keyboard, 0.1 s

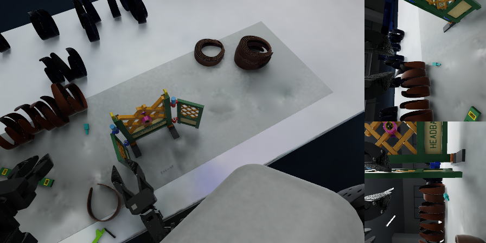R -201 716 140, -57 2 82, -82 0 -57, 38. L -397 610 139, -5 64 77, -98 11 -16, 30. Camera 872, 0 93 38, 100 0 0

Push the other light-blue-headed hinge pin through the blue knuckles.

R> a3 r1 s1 q1 L> a5 f2 s1 q2
